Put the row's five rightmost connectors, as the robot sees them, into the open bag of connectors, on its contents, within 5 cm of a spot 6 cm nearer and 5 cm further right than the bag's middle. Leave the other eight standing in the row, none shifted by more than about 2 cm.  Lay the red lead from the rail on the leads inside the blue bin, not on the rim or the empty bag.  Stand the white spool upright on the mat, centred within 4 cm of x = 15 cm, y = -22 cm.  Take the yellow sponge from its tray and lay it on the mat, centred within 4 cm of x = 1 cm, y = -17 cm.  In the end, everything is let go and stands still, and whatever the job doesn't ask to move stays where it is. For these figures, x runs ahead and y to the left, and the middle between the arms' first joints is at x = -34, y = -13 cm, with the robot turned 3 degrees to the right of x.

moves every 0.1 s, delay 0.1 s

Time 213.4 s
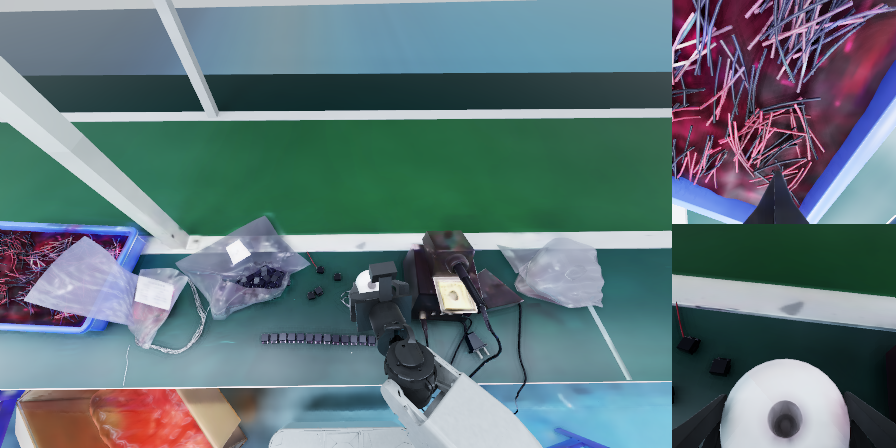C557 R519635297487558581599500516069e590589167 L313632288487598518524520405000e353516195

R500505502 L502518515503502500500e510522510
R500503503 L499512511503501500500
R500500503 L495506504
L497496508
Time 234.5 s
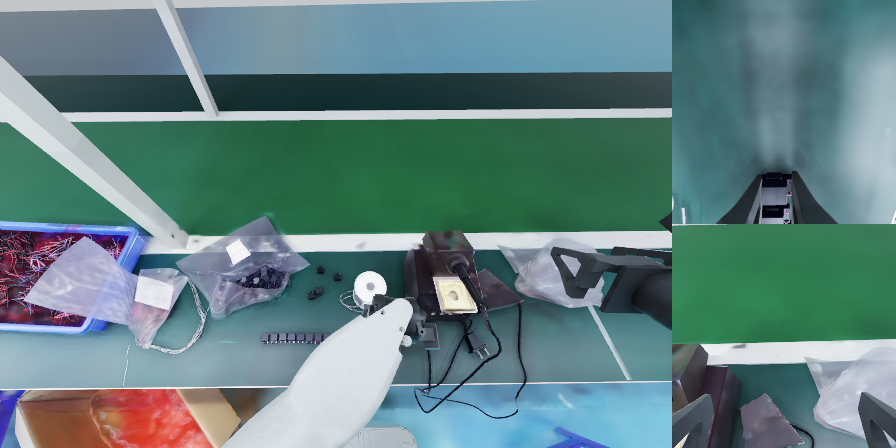C557 R595588294500557582600501499089e631562146 L521650270500600500496500400017e449592189

L499489499
L496473502500499500490
L492459506e501500499
L471461519502498500490e492500499
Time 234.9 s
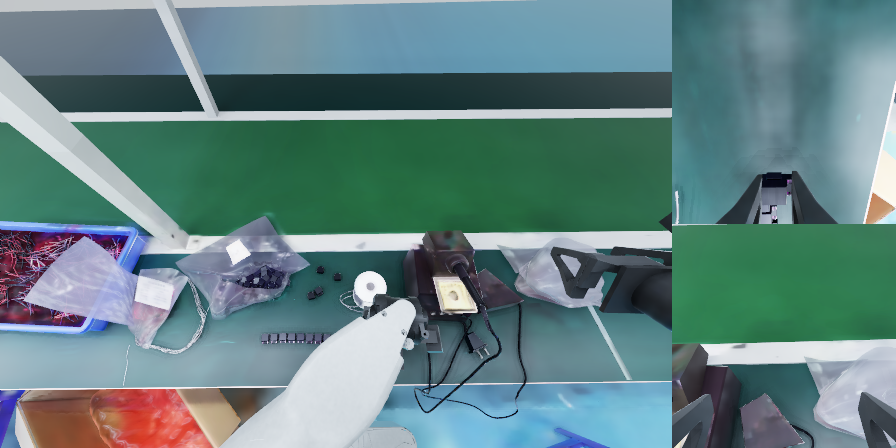C557 R595588294500557582600501499089e631562146 L518639270500600499497499400017e446591189

L455469527502497499490
L440483524500497500490
L430491528501497502490
L430492530502498502490
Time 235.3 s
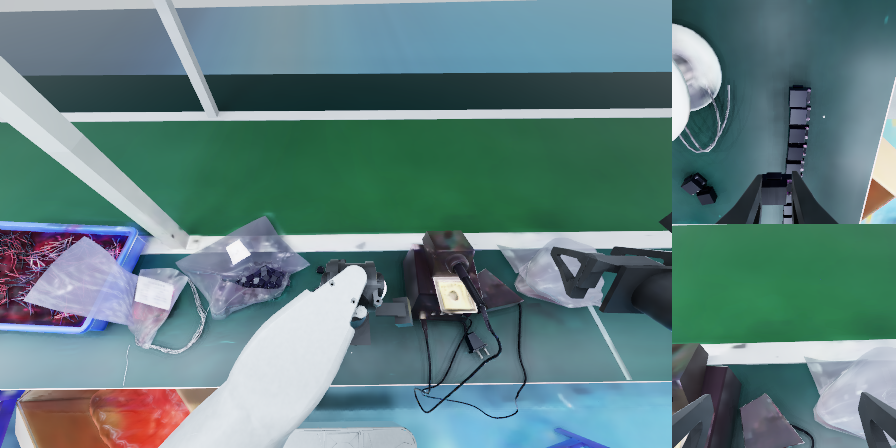C557 R595588294500557582600501499089e631562146 L498633278501600498501498400017e438590190

L435490528502498501490
L437489528
L436489529501498501490
L441498528e460485516
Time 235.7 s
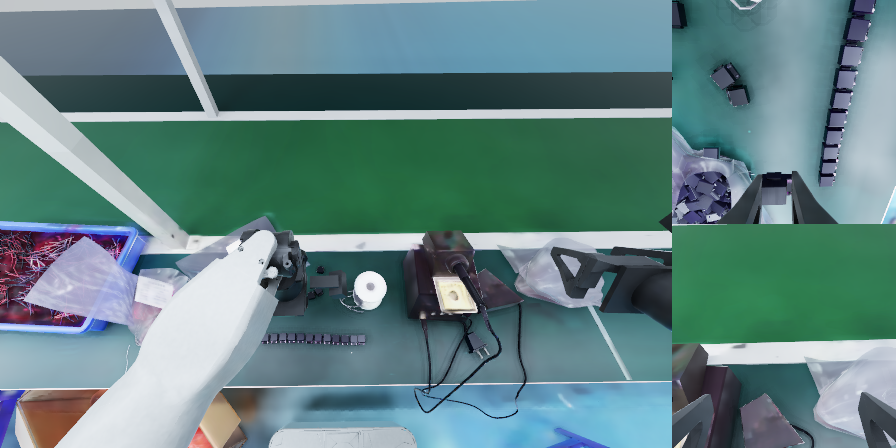C557 R595588294500557582600501499089e631562146 L473630288501600499504499400017e425587193

L447507527501498501490e462484516
L462517520
L478523515
L498522505
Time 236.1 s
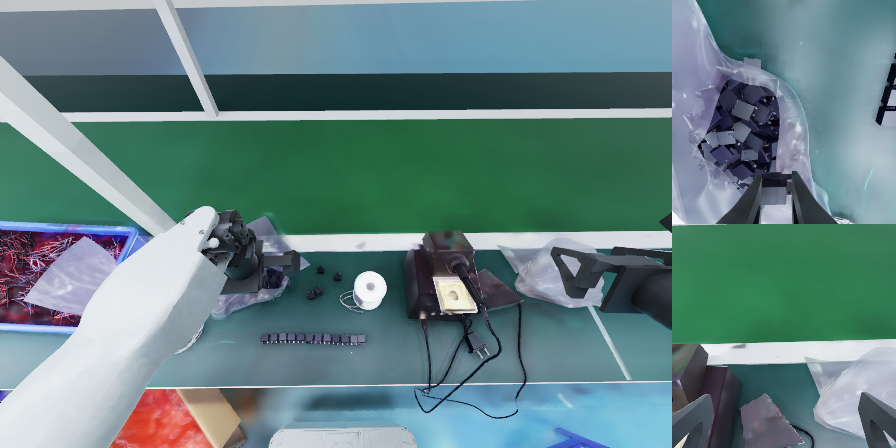C557 R595588294500557582600501499089e631562146 L456637297499600500506500400017e415583196

L506517500e495497505
L503510500e490494506
L496503503
L491498509
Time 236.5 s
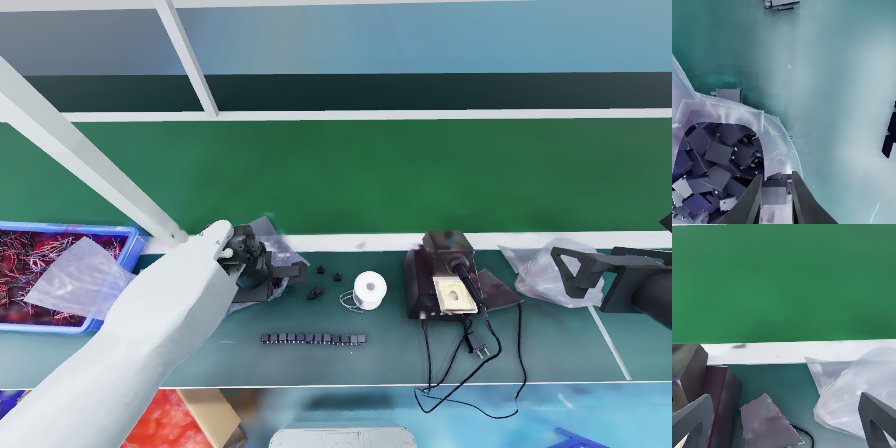C557 R595588294500557582600501499089e631562146 L458642295500600499505499400017e414583197

L497497506
L499498503
L500498503
L500498503
L500498503
L500499502
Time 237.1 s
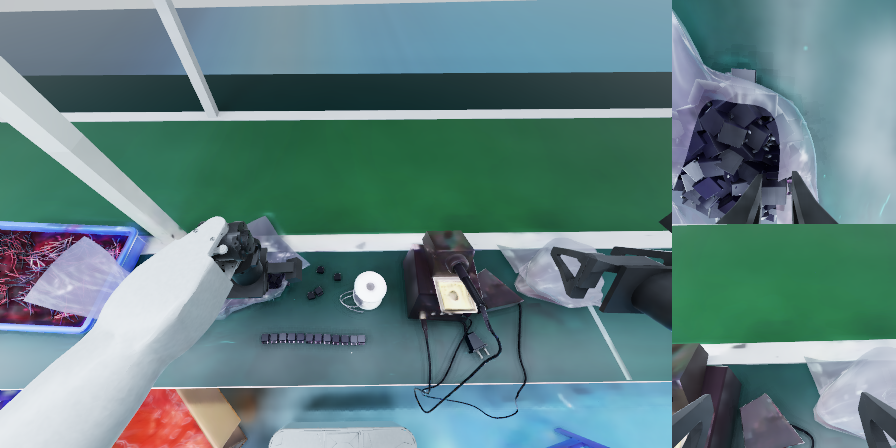C557 R595588294500557582600501499089e631562146 L457641296500600499505499400017e414582197

hold
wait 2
L500500500500500500514
L500499500500500500507
L501494499500500500505
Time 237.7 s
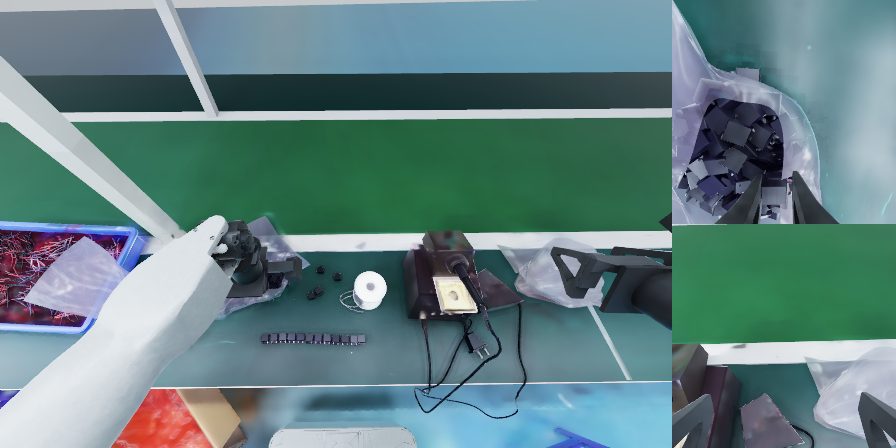C557 R595588294500557582600501499089e631562146 L457641296500600500505500400024e413582198

L502488498e486493505
L508475494500502500500e480489507
L509463493
L528470488502502500500
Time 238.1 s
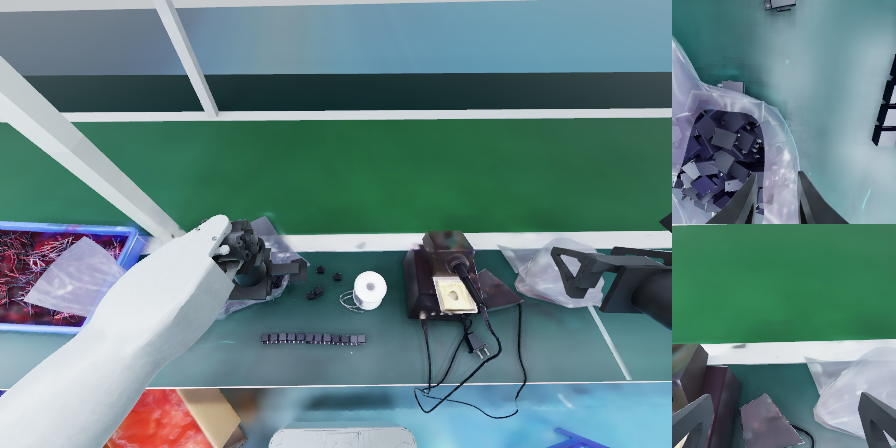C557 R595588294500557582600501499089e631562146 L461633293500600498504498400024e411581199

L549484480502503500500
L566499469499504499506e516506504
L570504468498504498506e522508505
L562502475500503499512
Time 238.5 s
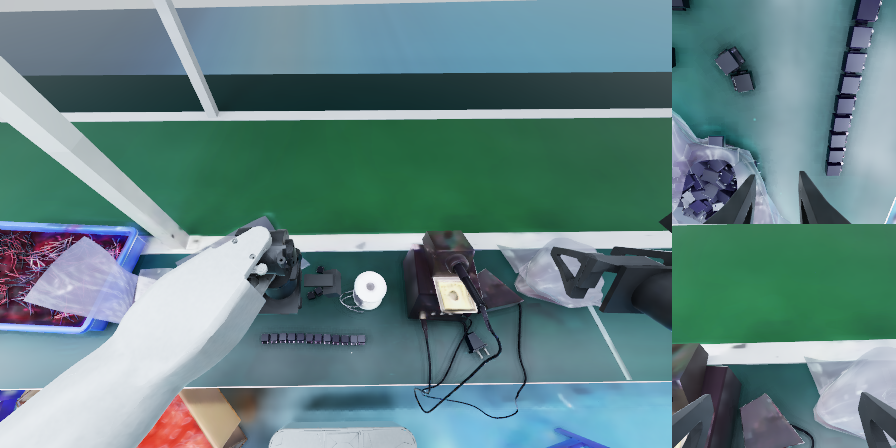C557 R595588294500557582600501499089e631562146 L483632282499600498500498400028e415582200

L559499481502502499509
L562503476500503498505
L563507474499503498500
L547515481
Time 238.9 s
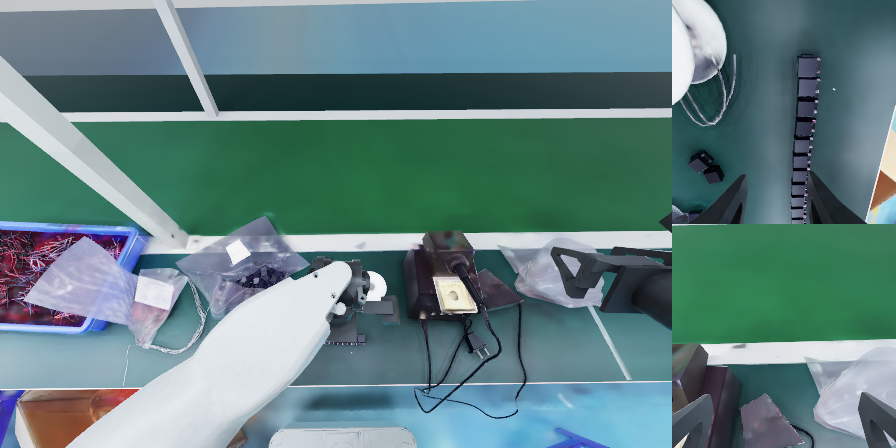C557 R595588294500557582600501499089e631562146 L507633274500600500497500400036e427586200

L532522487500501500500e535512482
L515521493e528511479
L509520489
L505511490497501499500
